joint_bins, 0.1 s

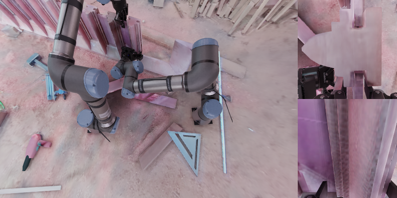R joints -12 -114 -92 -89 28 118, 478 67 230, 83 -37 -42, -41 -91 0, 88. L joints -106 -105 -56 -110 89 -82, 512 117 443, -2 -1 -100, 91 -41 -1, 31. Camera -217 13 1112, 33 -2 -94, -7 -100 -1

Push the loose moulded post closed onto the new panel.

128 128 129 128 128 128 255 128 127 128 128 128 128 89
